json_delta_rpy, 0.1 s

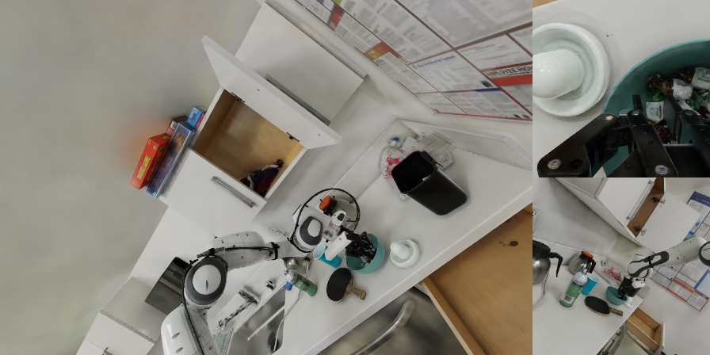R 626 -64 44, -6 -19 -98, -24 95 -17, 25. Camera 106 -659 637, 66 74 -9, 38 -43 -82

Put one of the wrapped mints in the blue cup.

{}
